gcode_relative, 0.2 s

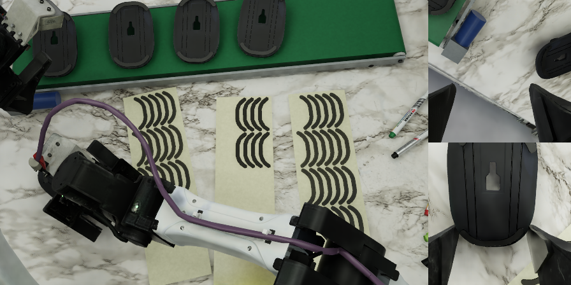R 243 289 31, 38 65 -65, 87 -50 1, 79. L 384 404 160, 16 -18 -97, -72 -70 1, 87. Camera 4 0 852, 38 10 -92, 4 -99 -9

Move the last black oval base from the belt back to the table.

T1 G91 G1 X0.0 Y0.3 Z-3.4 A0.0 B0.0 C0.0 S62.8
T2 G91 G1 X0.0 Y0.0 Z0.0 A0.0 B0.0 C0.0 S87.0
